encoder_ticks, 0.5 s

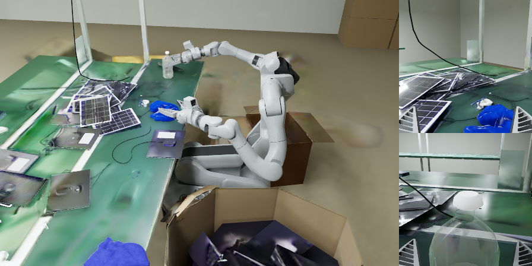R joints -98 -65 31 -96 61 -31 20, 656 -521 107, 95 17 -26, 18 -98 1, 108. L joints 99 25 -29 -153 -44 56 -28, 493 120 148, 76 -64 -11, -65 -76 0, 107. Camera 129 1623 1037, 11 -82 -56, -99 -14 0
931,1312,2404,956,2737,1695,2278,108,3172,2328,1716,307,1551,2691,1725,107

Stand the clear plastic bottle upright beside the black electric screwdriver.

765,1394,2631,843,2716,1625,2329,110,3172,2328,1716,307,1551,2691,1725,108
